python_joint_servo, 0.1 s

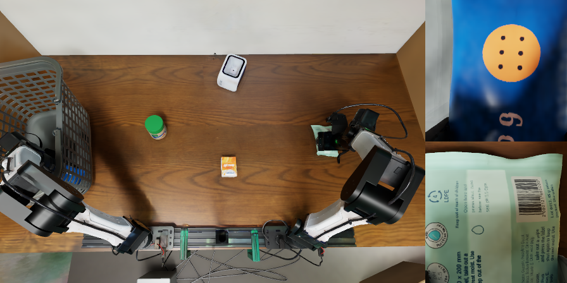R joints -31 106 58 -25 -10 -29, 338 -414 20, 35 0 -94, 2 -100 1, 68. L joints 52 109 71 -38 -5 -19, 226 571 44, 7 24 -97, 95 -30 0, 55. Camera 19 18 871, 35 0 -94, -1 -100 0
right.servo_j([-0.542, 1.854, 1.019, -0.428, -0.182, -0.506])
right.gripper.move(0.068)
left.servo_j([0.909, 1.910, 1.243, -0.665, -0.082, -0.335])
left.gripper.move(0.055)

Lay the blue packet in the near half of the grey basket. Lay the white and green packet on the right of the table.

right.gripper.move(0.067)
left.gripper.move(0.077)
